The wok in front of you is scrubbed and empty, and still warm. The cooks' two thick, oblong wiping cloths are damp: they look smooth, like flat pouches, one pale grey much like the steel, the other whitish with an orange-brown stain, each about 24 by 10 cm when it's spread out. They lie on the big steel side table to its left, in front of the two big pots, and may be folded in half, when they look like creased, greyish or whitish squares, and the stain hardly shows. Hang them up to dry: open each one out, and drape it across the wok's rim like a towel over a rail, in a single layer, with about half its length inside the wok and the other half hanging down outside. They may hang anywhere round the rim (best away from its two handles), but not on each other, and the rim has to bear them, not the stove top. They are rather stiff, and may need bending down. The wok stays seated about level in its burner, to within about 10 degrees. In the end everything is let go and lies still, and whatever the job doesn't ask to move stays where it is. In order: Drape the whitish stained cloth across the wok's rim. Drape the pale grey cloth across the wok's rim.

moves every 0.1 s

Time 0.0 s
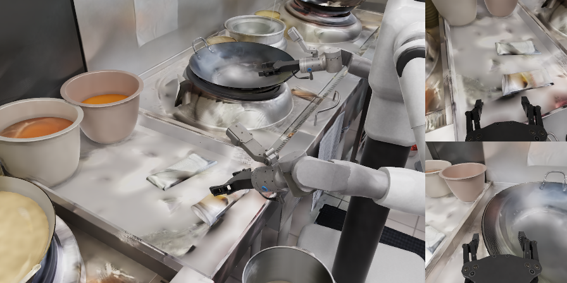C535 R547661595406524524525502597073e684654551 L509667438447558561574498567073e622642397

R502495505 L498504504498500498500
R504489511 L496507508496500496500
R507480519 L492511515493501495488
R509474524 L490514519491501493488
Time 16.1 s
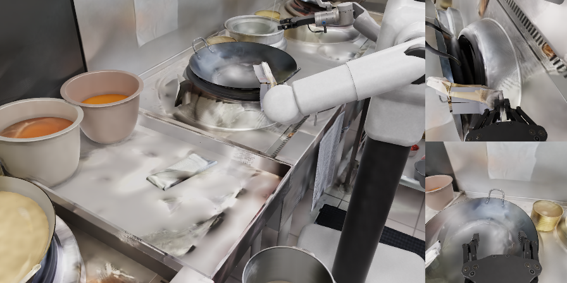C535 R571638658406525524525502597073e685643584 L563693575494549587514587452009e547618453

L499503505
L499503504
L499503504
L499502503
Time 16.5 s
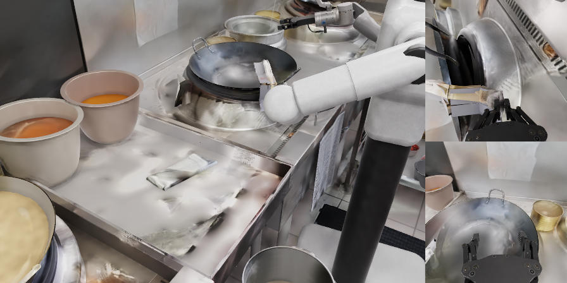C535 R571638658406525524525502597073e685643584 L563694576494549587514587452009e547619454

hold
hold
hold
hold
R499500497500500498500
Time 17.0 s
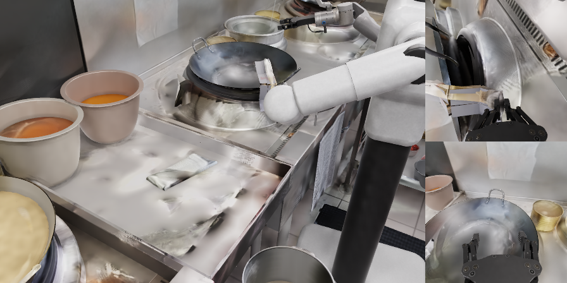C535 R571638658406525524525502597073e685642585 L563694577494549587514587452009e547619454

R498500494501499496500
R495500485502497492492
R493502479503497489492
R490500473504496486487
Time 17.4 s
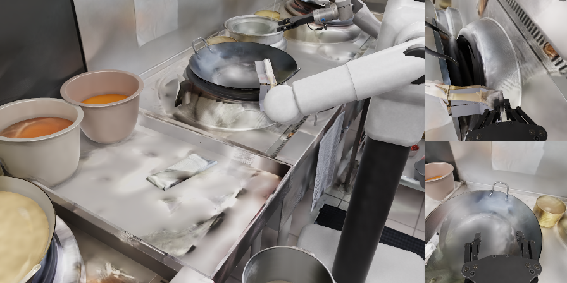C535 R569639652410537522522497597064e686640588 L563694577494549587514587452009e547619454

R489501469504495484491
R488498468505495483487
R488498468505495483491
R488497468505495484486
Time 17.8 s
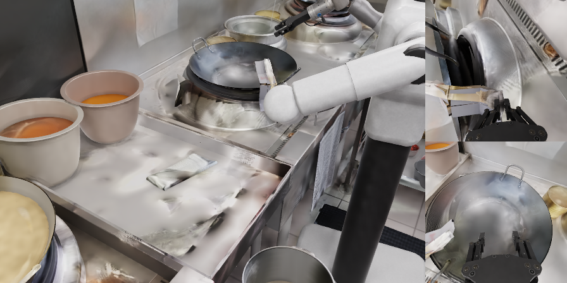C535 R565640640421558519514487598049e685632597 L563694577494549587514587452009e547619454

R488498469505495484490
R487497469505494484487e488455538
R487496469504494484491e491427546
R491499473506495482487
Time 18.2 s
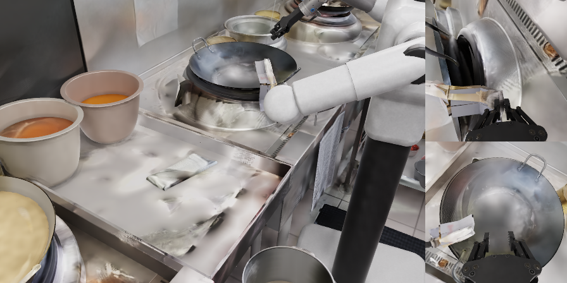C535 R560640626433573515503482598033e680615611 L563694577494549587514587452009e547619454

R492500473507496480490e471414534
R493500475507496480487e461418524
R493500474507497478491e451415517
R494506474508498476489e443411511
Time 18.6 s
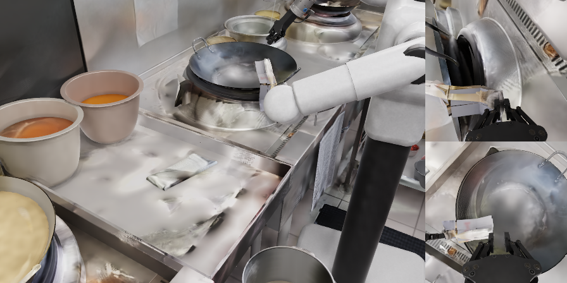C535 R554641613444582511492481598018e669596619 L563694577494549587514587452009e547619454

R496511475511499474493e434411505
R497516480513499474493e431416499
R499517489514500475500e434422493
R501515499515501479500e443432489
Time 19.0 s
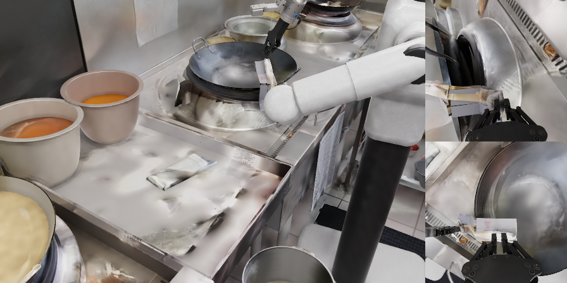C535 R551649601462592511483481597009e652582620 L563694577494549587514587452009e547619454

R501506509513502487500e463448488
R497501507508500494500e478469490
R496504497503499496500
R497508492501499496500
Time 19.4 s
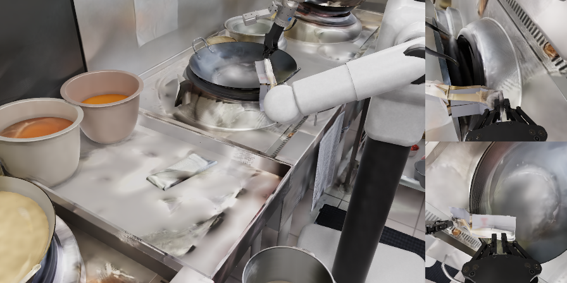C535 R551651601472594520481474595009e641569616 L563694577494549587514587452009e547619454

R497507494501499497500
R498507495e487484492
R499506496501500498500e489481491
R499502499502499497500
